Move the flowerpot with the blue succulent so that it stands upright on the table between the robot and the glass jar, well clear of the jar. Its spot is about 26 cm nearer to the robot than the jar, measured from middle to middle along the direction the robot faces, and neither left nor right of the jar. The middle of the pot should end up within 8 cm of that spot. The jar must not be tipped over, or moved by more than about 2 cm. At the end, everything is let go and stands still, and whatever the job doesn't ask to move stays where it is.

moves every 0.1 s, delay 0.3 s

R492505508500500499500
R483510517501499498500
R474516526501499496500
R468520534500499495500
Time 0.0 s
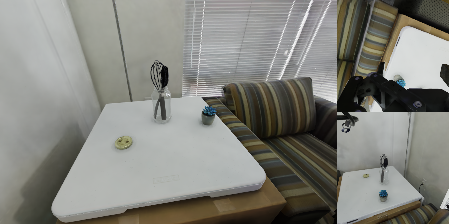C531 R599506327472596495416473453088e663407225

R464522538500499495500
R463523541500499494500
R463524542500499494500
R463524543500499494500
R472518534500500496500
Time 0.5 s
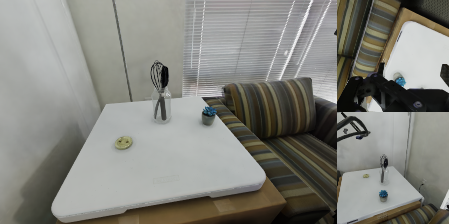C531 R591511333476597496416477451088e657404235

R472519534500500496500
R471520534500500497500
R468521537501499496500
R473517530
R472520531501499497500
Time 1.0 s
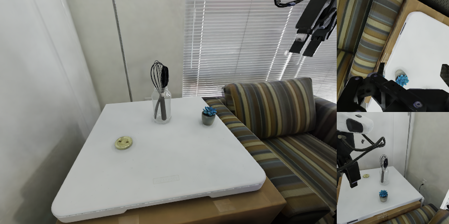C531 R581520344482598496416483449088e642402251

R470522533500499497500
R468525536501499497500
R473520530
R472523531501499497500
R471524532501499497500
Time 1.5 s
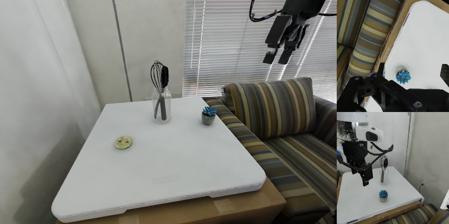C531 R573527352486599497416487447088e631404262

R468526535501499497500
R473521529
R472524530501500497500
R471527531501500497500
R468530533501500497500
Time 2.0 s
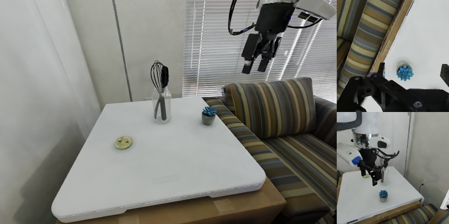C531 R564535360491600498417491445088e619409271

R474524528
R473527528501500497500
R473529529502500497500
R470531531502500496500
R475525526502500497500
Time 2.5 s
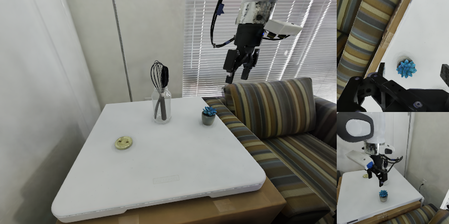C531 R557544368495600498418495443088e609417280

R478526525
R481524523
R482522522
R483520520501501499500
R485517518
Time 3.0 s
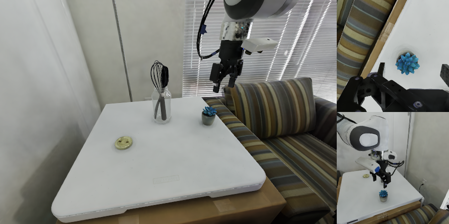C531 R550554374499600499418499442088e601426287

R487514516
R489511514
R490509512
R490509511
R491509511
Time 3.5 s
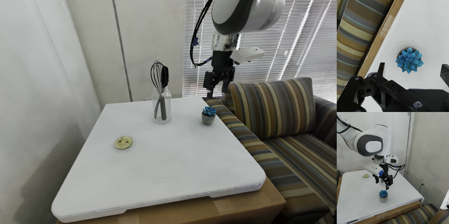C531 R546561378501600500419501442088e596433291

R491509511
R492506510
R493504509
R493501507
R493500506
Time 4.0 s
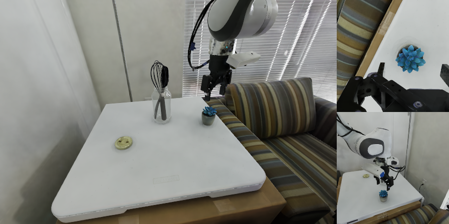C531 R545565380501600500419501441088e595436292

R495500505
R497500503
R498501501
R499500500
hold
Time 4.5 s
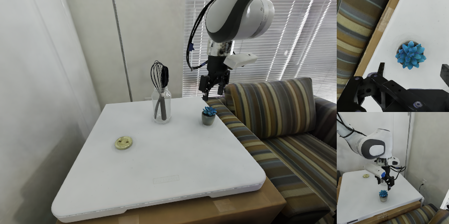C531 R543565382500600500418500442088e594437294

hold
R501499498
R501499498
R501499498
R501499498
R501499498
R501499498
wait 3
R498507498
R495516496
R495529496
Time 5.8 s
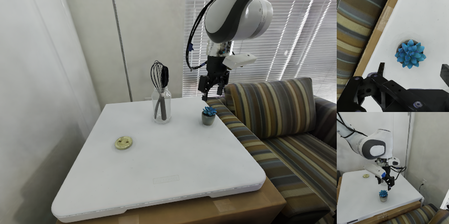C531 R543565382500600500418500443088e594438294

R496541497500499500500
R497546502
R496547506
R496541509503499501500
R496534510503499501500
R495524510503499502500
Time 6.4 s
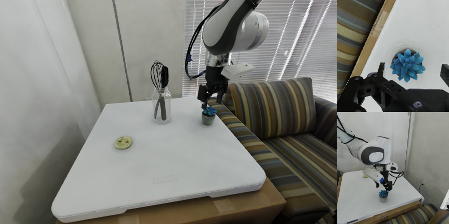C531 R543575378501600497418499443088e592442296

R495516510503499502500
R495509510503499502490
R496505509502499502490
R496504508502499502492
R497504507502499502500
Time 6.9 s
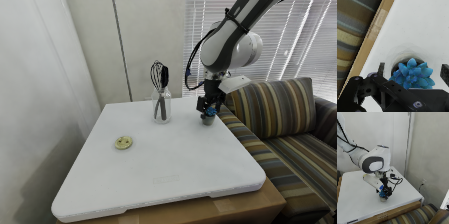C531 R543585379502600498418500443087e590449298

R497505507
R498505506
R499504504
R499502503
hold
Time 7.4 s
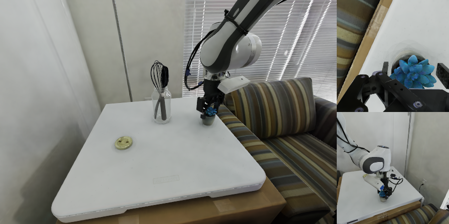C531 R542585380501600499418500443078e590449299

hold
R500499499500500500460
R500499499500500500460
R501499499500500500460
R501499499500500500460
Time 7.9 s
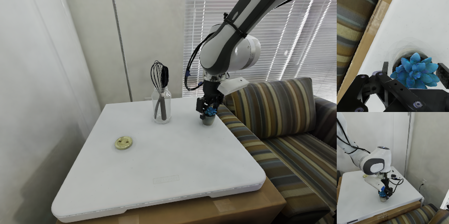C531 R542586381500600500419500442076e590451299

R501500499500500500460
R501500499500500500460
R501499499500500500460
hold
hold
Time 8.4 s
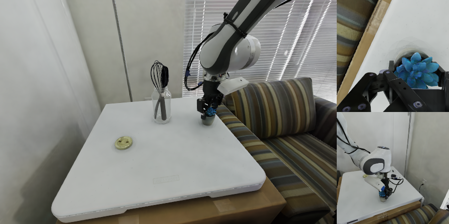C531 R541586381500600500419500442062e590450299

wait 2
R501488498
R501476497
R499460492
R499447486
R502455484
R505468483498500497490
R509482486498500497490
R510492489499501496490
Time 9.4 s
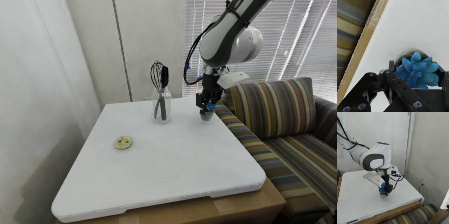C531 R539579382498600501419499442062e591447298

R510495492499501496490
R509494494499501496490
R506493495499501497490
R504493497
R502495498
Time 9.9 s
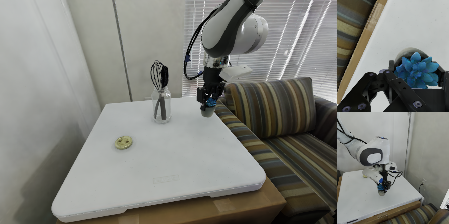C531 R540574379498600500419498441062e592442295

R501498499
hold
hold
R500502501
R499501501
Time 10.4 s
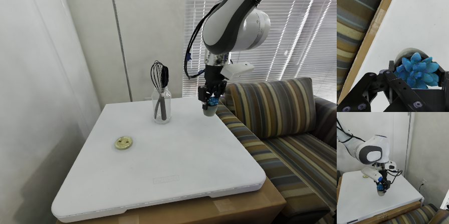C531 R541572378500600500418500442062e592440294

R499501502
R499501502
R499501502
R499501502
R499501502
R499501502
R499501502
R499501502
R499501502
R499501502
R499501502
R496499491
R494498480
R490497466
R489496453
R491494456
R493493454
R495494452
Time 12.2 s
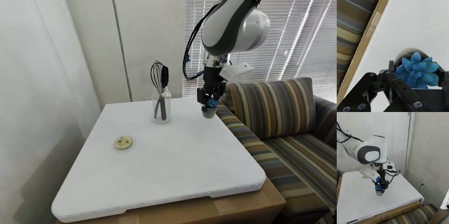C531 R539573374501600499419500442062e591439292

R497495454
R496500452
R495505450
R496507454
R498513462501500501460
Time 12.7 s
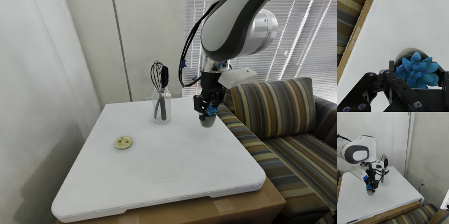C531 R534573359501600499419500442062e589435286

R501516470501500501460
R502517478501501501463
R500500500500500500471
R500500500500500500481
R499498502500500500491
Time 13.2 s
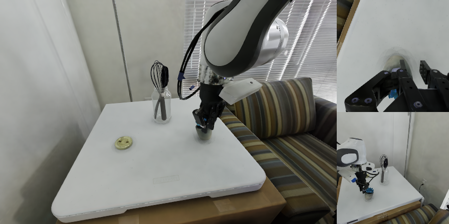C531 R531578346502600499419501441024e588433281

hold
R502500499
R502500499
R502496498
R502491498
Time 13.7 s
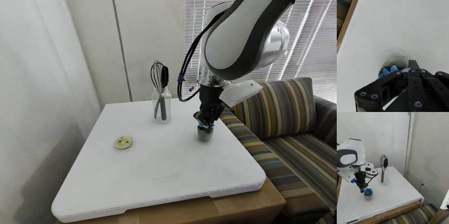C531 R531578345502600499419501441000e587433281

R502480499
R501470499
R503460508500500500540
R504456515500501500540
R505466516500501500540
R505479513499501500540
R504491509499500500540
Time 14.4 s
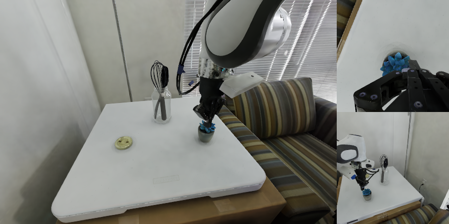C531 R531571347502600499420501441007e589431280

R503499507499499500540
R502501507499499500540
R501501508499498500537
R500502508499498500528
R500503506499498500519
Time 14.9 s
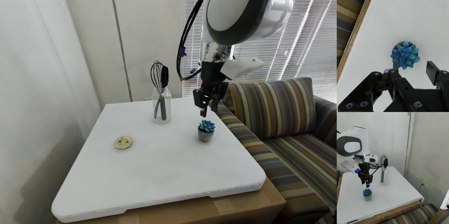C531 R532564353502600500418501442055e592428280

R499504504499498500509
R499504502
R499504501
R499504500
R499503500
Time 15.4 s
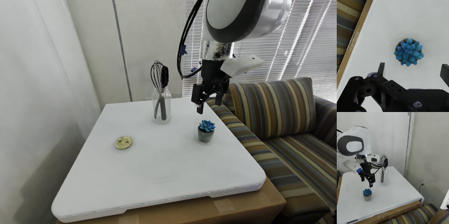C531 R533564355501600499418501443088e593428281

R499503500
R498502500
R498501500
R498500499
R498500499
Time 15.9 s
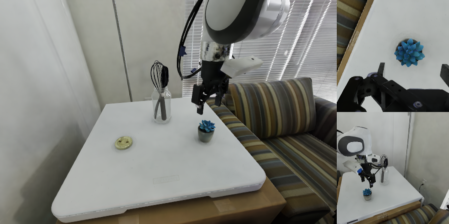C531 R533564355502600499419501441088e592429281

R499500498
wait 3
R500508496500497500500
R501517493500493501500
R501531493501489501500
R502541496502486502500
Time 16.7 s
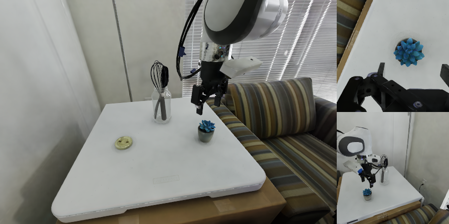C531 R533565355502600499419501441088e592429282

R502546499502490502500
R502546500502494502500
R501538502502497501500
R498530504503499501500
R496520505503499502500
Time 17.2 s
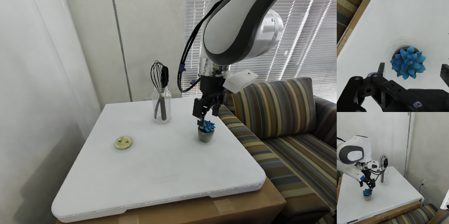C531 R533576352502600497427499431088e590434285

R495512505503500502500
R495506505502500502490
R496502505502500502490
R496501505502500502493
R497501505
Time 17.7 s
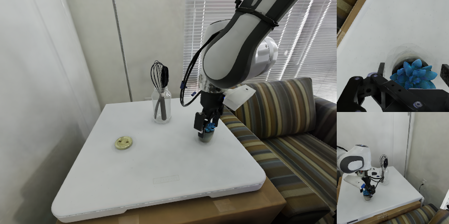C531 R534586352502600498429500430087e587440288

R497501504
R498501503
R498501502
hold
hold
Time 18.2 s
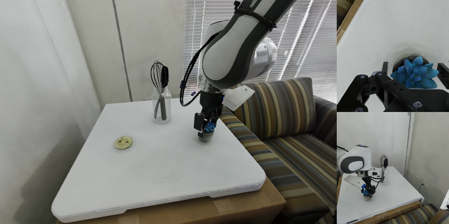C531 R533586353501600498428500430078e587440288

hold
R500499500500500500460
R501499499500500500460
R501500499500500500460
R501500499500500500460
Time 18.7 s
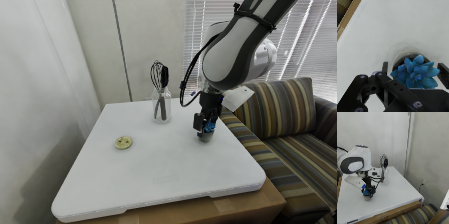C531 R533586353500600499429500430077e587440288

R501500499500500500460
R501500499500500500460
R501500499500500500460
hold
hold
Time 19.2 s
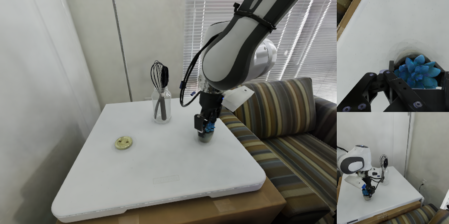C531 R533586353500600499429500430061e587440288

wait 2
R501488499
R501476498
R501461493
R501446487
R504453486
R507464486
R510478489499500497490
R511488492499501496490
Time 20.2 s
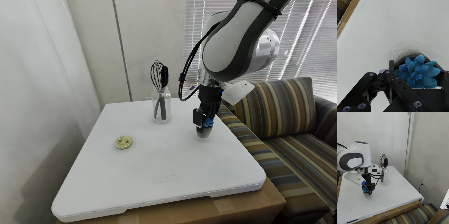C531 R531580353498600500429499430061e588437287

R511492494499501496490
R509492495499501496490
R507491497500501497490
R504492498
R502494499
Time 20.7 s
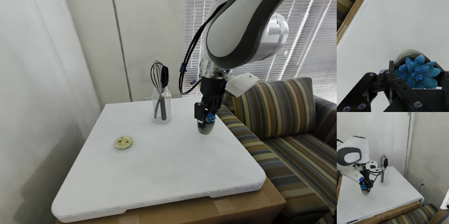C531 R532575351498600499429498430061e591432284

R501498499
hold
R500502501
R500502501
R499502501
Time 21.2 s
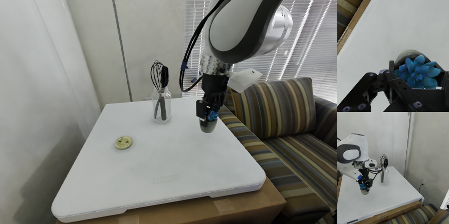C531 R533572350501600499428500430061e591430282

R499502501
R499502501
R499502501
R498502501
R498502502
R499502502
R498502501
R498502501
R498502502
R498501502
R498501502
R498500502
R498500502
R497500490
R496500478
R497512475
R499520475
R503525480
R504523487
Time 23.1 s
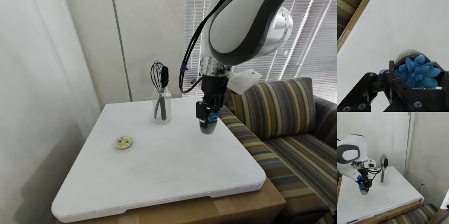C531 R532573348501600500429500430061e591431282

R504521492
R503516495
R502513496
R501511496
R500510497
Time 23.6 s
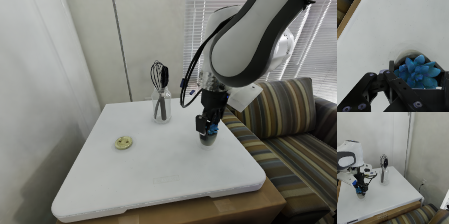C531 R532581343502600500429501429061e588434282

R499508497
R499508498
R498508498
R498506499
R497504499
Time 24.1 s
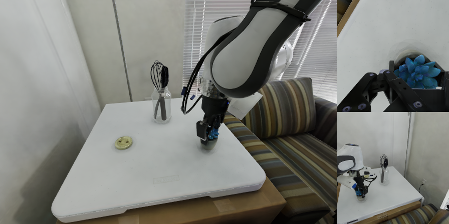C531 R533585342502600500430502429061e586436283

R497503499
R497503499
R498503499
R498503499
R499502499
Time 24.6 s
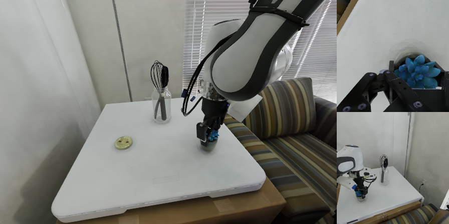C531 R533586342502600500429501429061e586436283

R499502499
R500502499
R500502499500499500527
R500502499500499500527
R500502499500499500527
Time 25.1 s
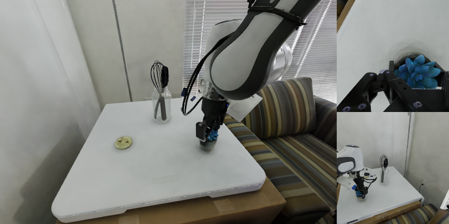C531 R532586342500600500428500431061e586437284

R501501500500499500520
R501498502500499500511
R501496502
R501495502
R502496501
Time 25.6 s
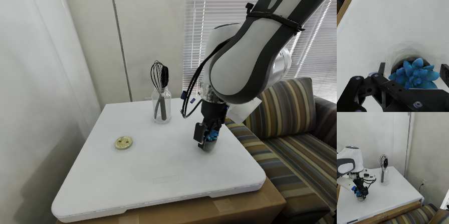C531 R532588341500600500428500430087e586438284

R502496500
R502497499
R502497498
R502497498
R502497498
R502488498
R503480498
R504465497
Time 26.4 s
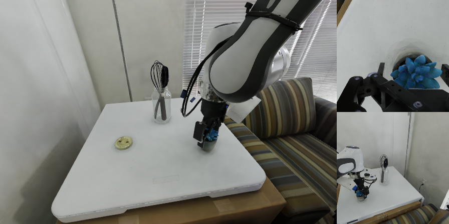C531 R532588342500600500429500430088e586437284

R506454495
R508446492
R510442490
R515447486
R518454483
